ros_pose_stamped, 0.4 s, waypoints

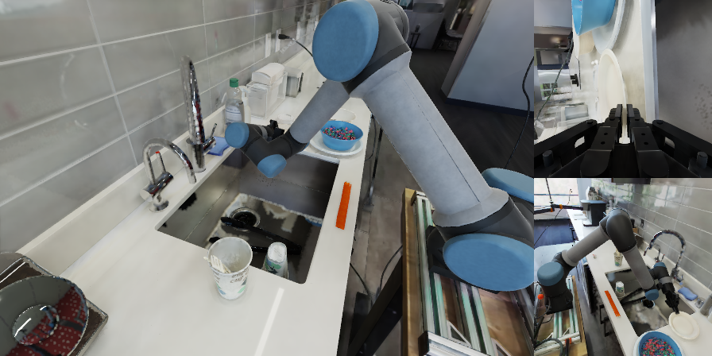R 597 -298 48, -13 -89 -43, 5 42 -90, 5. Camera 306 551 532, 28 -74 -61, -92 -39 5
pose: {position: {x: 0.5969, y: -0.2983, z: 0.0478}, orientation: {x: -0.057, y: -0.843, z: 0.534, w: 0.042}}
gripper: {position: 0.0052}

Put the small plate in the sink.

pose: {position: {x: 0.5347, y: -0.1556, z: 0.0588}, orientation: {x: -0.123, y: -0.854, z: 0.502, w: 0.069}}
gripper: {position: 0.0000}
